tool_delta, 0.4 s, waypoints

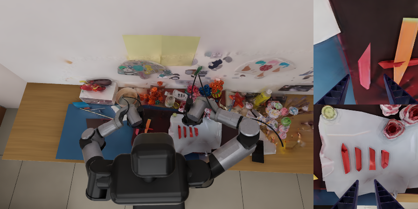R 202 1173 295, 0 100 0, 100 0 3, 28. L -158 1278 303, 1 100 0, 98 -1 -22, 60. Camera 1308, -2 94 35, 100 2 0

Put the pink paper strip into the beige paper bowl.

R500500499501500501499 L503495506500500500471
